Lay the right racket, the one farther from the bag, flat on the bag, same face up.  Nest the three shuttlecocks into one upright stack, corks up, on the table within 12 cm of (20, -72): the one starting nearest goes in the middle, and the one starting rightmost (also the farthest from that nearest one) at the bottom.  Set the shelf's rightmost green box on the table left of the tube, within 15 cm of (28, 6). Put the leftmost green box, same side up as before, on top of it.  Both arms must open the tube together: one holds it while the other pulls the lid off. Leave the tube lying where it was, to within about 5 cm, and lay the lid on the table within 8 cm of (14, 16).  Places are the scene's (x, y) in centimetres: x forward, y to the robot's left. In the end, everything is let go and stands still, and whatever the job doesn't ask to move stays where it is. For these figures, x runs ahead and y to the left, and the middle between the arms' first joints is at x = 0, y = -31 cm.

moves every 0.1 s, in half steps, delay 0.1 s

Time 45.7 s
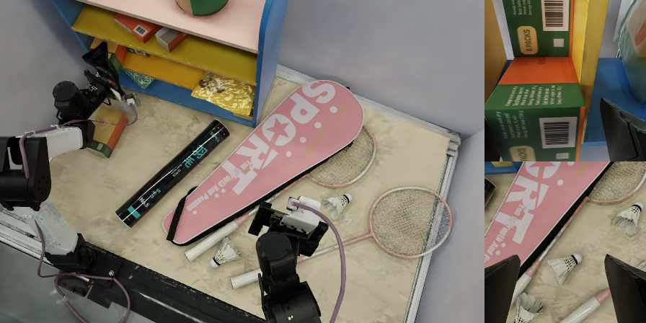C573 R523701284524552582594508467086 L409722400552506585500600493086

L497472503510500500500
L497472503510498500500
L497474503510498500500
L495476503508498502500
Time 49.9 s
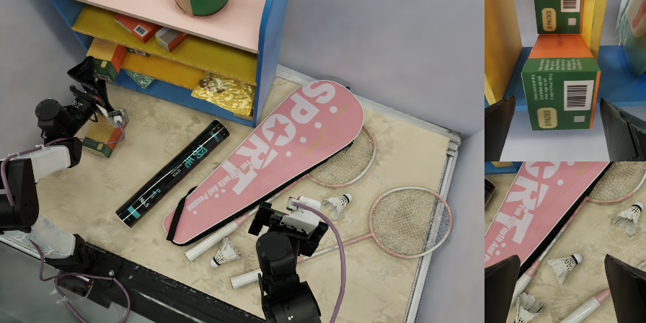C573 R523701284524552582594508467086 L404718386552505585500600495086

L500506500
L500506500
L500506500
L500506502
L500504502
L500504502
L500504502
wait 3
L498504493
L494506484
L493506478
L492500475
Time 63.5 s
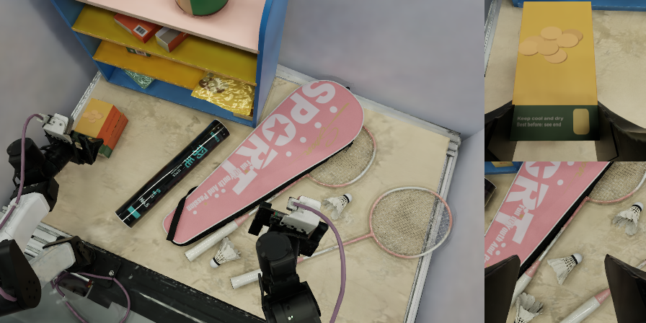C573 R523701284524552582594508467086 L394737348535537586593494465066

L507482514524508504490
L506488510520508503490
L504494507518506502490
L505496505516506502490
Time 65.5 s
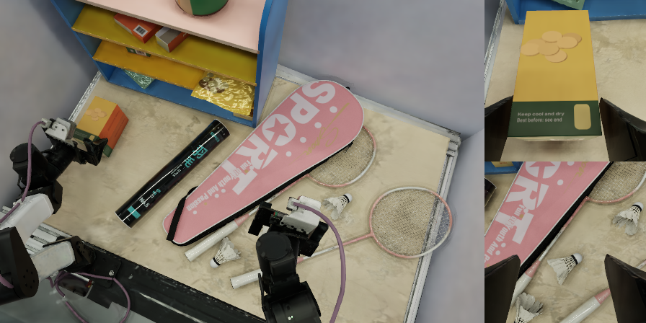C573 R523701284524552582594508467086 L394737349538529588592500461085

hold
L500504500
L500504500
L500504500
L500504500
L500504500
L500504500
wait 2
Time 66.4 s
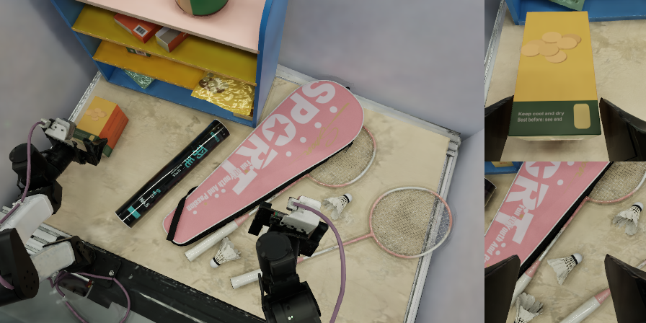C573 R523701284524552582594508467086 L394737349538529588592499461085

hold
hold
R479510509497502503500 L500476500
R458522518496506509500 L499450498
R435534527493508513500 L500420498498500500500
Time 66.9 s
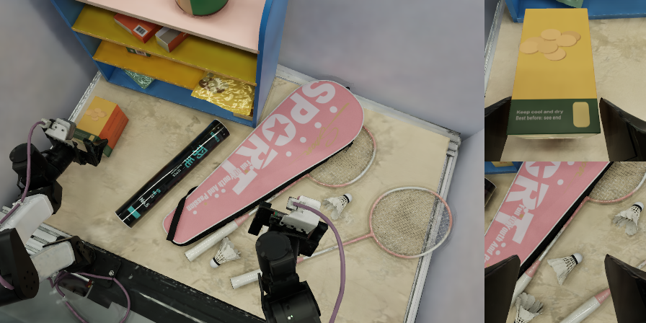C573 R521703285524553581594508467086 L395737348538531587592498461085

R424532533494512517500 L500396500498502500500
R430522532495516519500 L503406495492502498500
R434518533497520520500 L513446489479504495500
R435520531497520520500 L521478483467506490500
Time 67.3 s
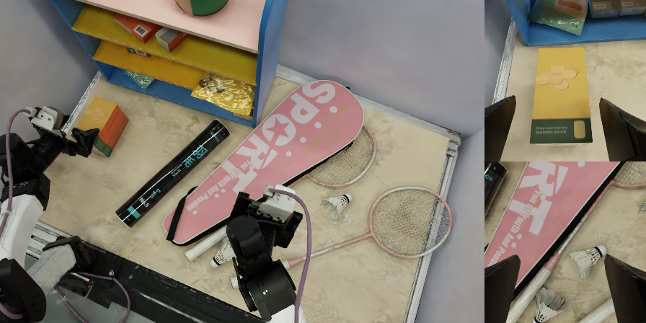C573 R508710290521560577593512465086 L394719350538528588592500461085

R433526531495520519500 L527492482462508488500
R429530530493520519500 L531492485460510488500
R429530530493520519500 L536492486458512487500
R431530528493520519500 L539494485460512486500
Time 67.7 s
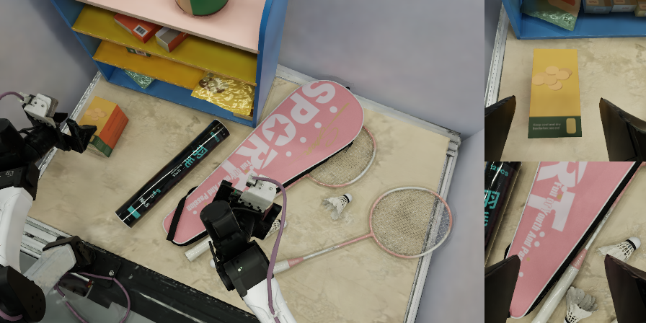C573 R496715296520565573589518459086 L396716350541540582591490460085

R431530528491520518500 L538494481460512486500
R431530528492520516500 L540492479460512486500
R429532528492518516500 L540488481460512486500
R428536523492516516495 L539484483461512484500
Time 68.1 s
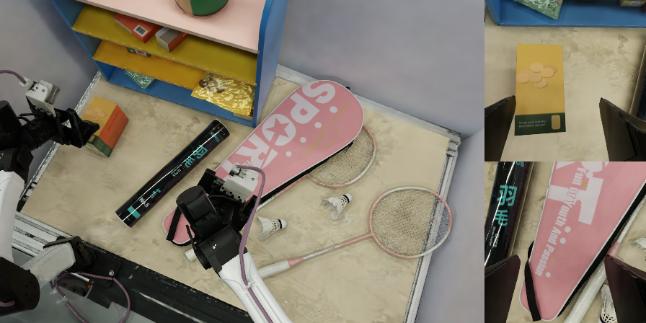C573 R484721301519570569585524452086 L399713350546551572588479459085

R429538521490516516495 L540486481461510484500
R426536523489516518500 L540486479461510484500
R422536522487516517500 L543484478461512484500
R421540519487514519500 L543482478461512484500
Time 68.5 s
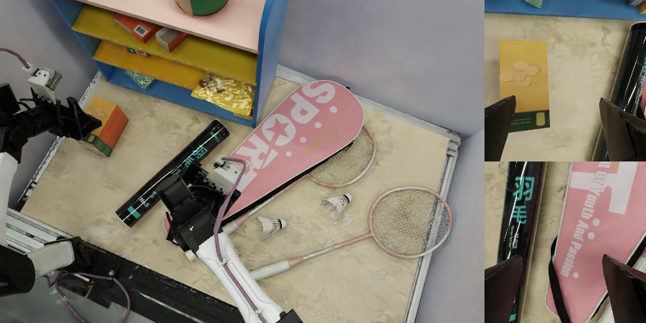C573 R473727307518573566579529446081 L403710350552560562586467460085

R423542518485514519500 L541482477463512484500
R429542513485512517500 L539484475465512485500
R438536509486512515500 L537484474467510485500
R448530501487510511500 L535486476470510486500
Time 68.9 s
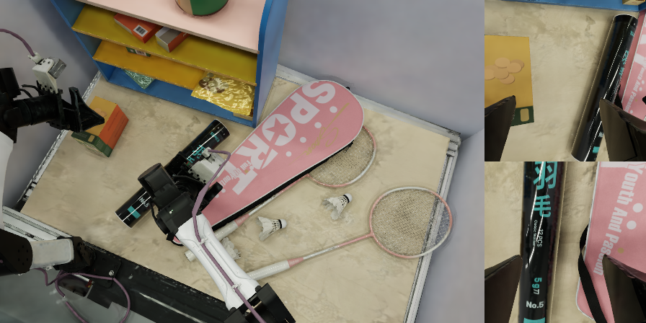C573 R461733313515577562573533441081 L406708349557565550582457463085

R457524498487508509500 L532486477474508487500
R468520496490506508500 L528488478480508489500
R475518494490506506500 L525488482482508491500
R480518491491504504500 L524488485485508492500
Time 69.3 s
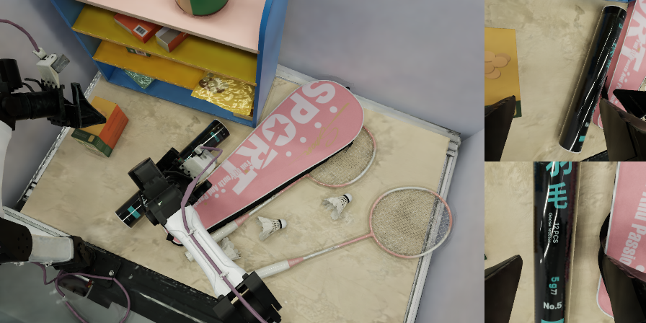C573 R456735314513580559570535438081 L408706348559568543580451466085

R479516493491504502500 L524488487487506493500
R480516491491502502500 L524490487490506491500
R480516491491502502500 L522490487490506491500
R482516491491502502500 L521488491490506491500
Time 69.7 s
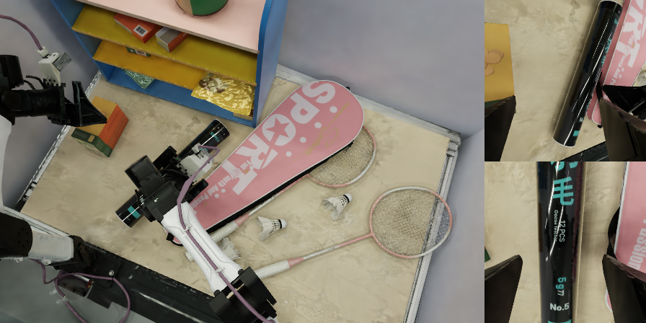C573 R453737316512581558568536436081 L409706347560569539580449467085

R486514490492502500500 L521488491492506492500
R488510489492502500500 L521490491494506492500
R494510484492502498500 L519492490496506493500
R496508484494502499500 L518492492498506493500
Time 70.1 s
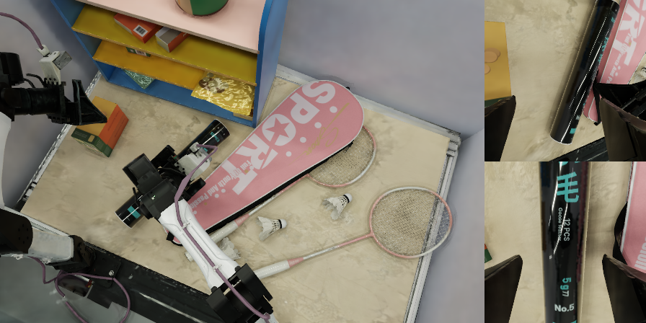C573 R452737316511582557567536435081 L409706347561570537579447468085

R498508485 L518492492497504495500
R498508485 L518492494497504495500
R499506487 L514492495497504495500
R500506492 L509494496
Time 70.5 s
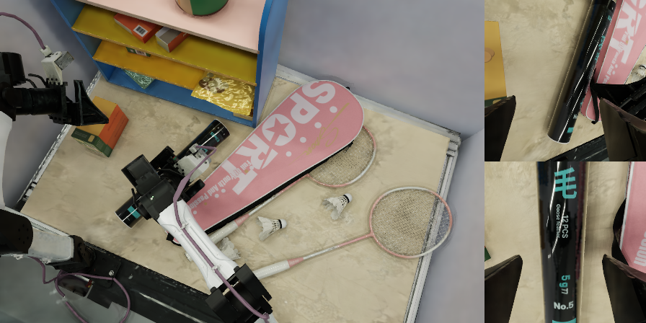C573 R451738315512582556567535434081 L411705347563569536578446467085

R501504496 L502498499
hold
hold
hold
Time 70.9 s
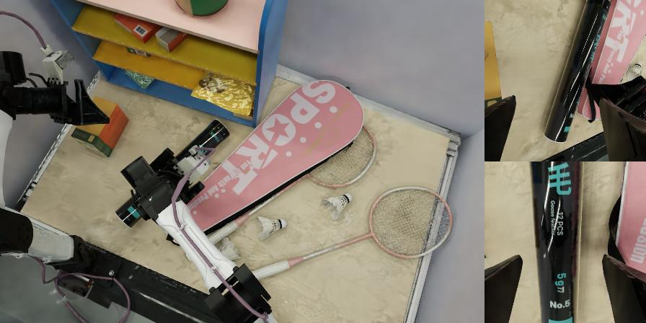C573 R451739314513583555567533434081 L412704346564568535577445467085

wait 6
R507510522501500502500
R517520541503500503500
R522538561505500505500
R526548570505500503500
R521542557505498503500
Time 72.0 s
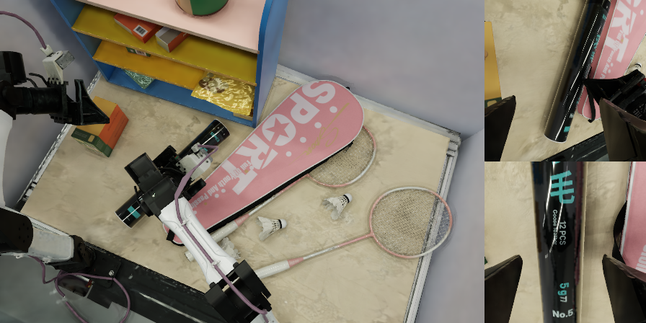C573 R453742320512583555565535433081 L412704346564568535577445467085

R510542544
R501534535504494501500
R499536531504494501500
R501538527
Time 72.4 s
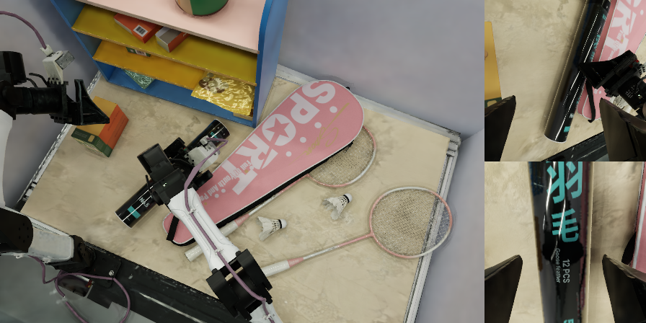C573 R455748325511582556565536433081 L412704346564568535577445467085

R501528527
R506518526
R508514527
R506510526
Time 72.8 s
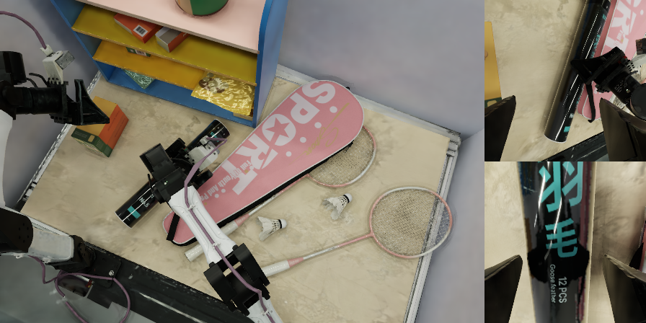C573 R455753327511583555565536433081 L412704346564568535577445467085

R504510526
R502510525
R503508521
R504502517
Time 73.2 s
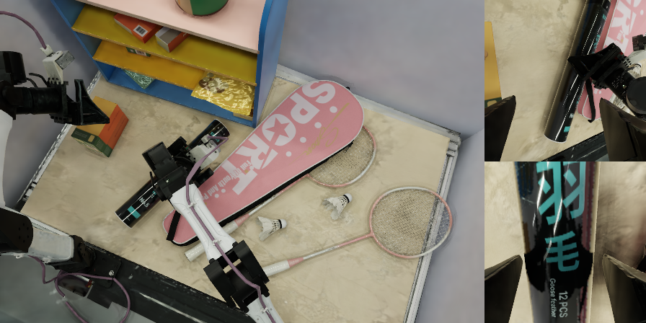C573 R455755328511583555565536433081 L412704346564568535577445467085

R504498516
R502496515
R503496513
R503496513
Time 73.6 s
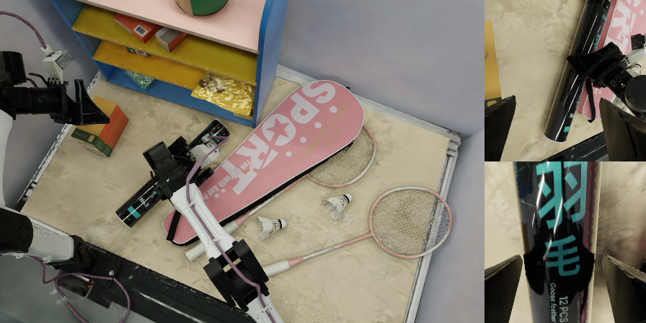C573 R455755329510582556565537434081 L412704346564568535577445467085

R503498511
R502500507500498498460
R501502504500498500460
R498502500500500500460
